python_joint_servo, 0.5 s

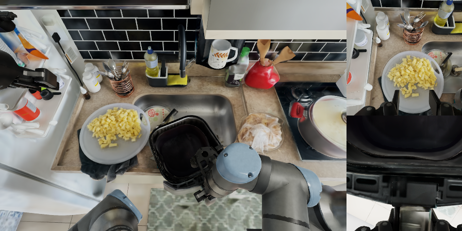R joints -14 -62 -145 -61 92 46, 185 -89 106, -2 3 -100, 49 -87 -3, 43. L joints -45 -53 -111 -86 70 41, 375 354 423, 47 -3 -88, -1 -100 3, 45. Camera 79 27 756, 53 2 -84, 2 -100 -1
right.servo_j([-0.247, -1.086, -2.538, -1.067, 1.602, 0.805])
right.gripper.move(0.043)
left.servo_j([-0.793, -0.932, -1.935, -1.506, 1.214, 0.708])
left.gripper.move(0.045)

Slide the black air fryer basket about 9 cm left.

right.servo_j([-0.244, -1.098, -2.534, -1.059, 1.602, 0.808])
right.gripper.move(0.011)
